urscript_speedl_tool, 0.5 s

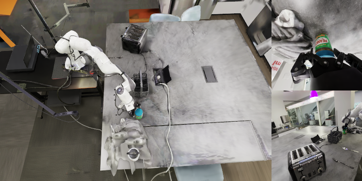R 21 1360 453, 42 87 -26, 53 0 85, 87. Camera 1447, 0 89 45, 100 0 0

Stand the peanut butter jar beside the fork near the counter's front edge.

speedl(in_tool([0.000, -0.001, -0.001, 0.00, 0.01, 0.00]), a=5)
rq_move(118)
